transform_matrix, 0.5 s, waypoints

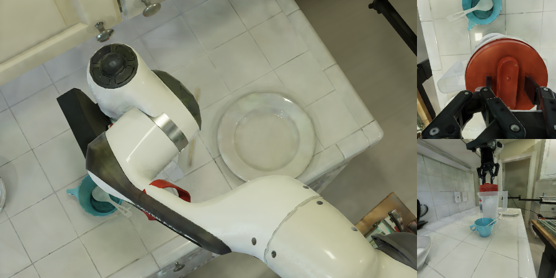R 524 61 255, 0 0 -100, 96 -27 0, 49. Camera 193 181 1492, 18 -16 -97, -67 -74 0
matrix: 0.268 0.964 0.004 0.524 0.964 -0.268 0.004 0.061 0.005 0.003 -1.000 0.255; gripper: 0.049

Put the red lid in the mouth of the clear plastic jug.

matrix: 0.267 0.964 0.006 0.503 0.964 -0.267 0.004 0.059 0.006 0.005 -1.000 0.308; gripper: 0.087
